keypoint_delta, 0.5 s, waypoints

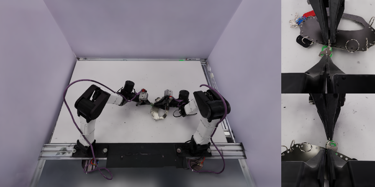R 107 802 398, -98 13 14, 15 2 99, 2. L 61 806 410, 95 29 -12, -16 11 -98, 2. Camera 854, 0 86 52, 100 0 0

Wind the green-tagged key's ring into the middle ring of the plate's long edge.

R500500500501500504499500495 L499497496501499508499500499
